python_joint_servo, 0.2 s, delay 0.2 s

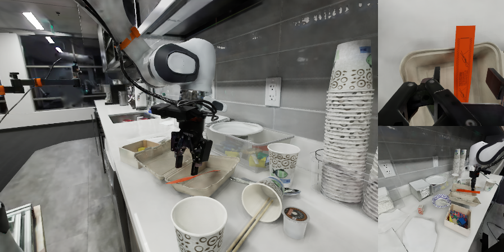R joints -7 4 -8 -133 -4 126 -16, 439 -131 77, -21 0 -98, -5 100 1, 63. Camera 133 -511 316, 63 74 -23, 76 -65 -4
arm.servo_j([-0.131, 0.067, -0.136, -2.321, -0.067, 2.196, -0.277])
arm.gripper.move(0.063)

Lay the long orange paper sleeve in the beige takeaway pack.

arm.servo_j([-0.120, -0.020, -0.131, -2.200, -0.071, 1.982, -0.276])
arm.gripper.move(0.088)
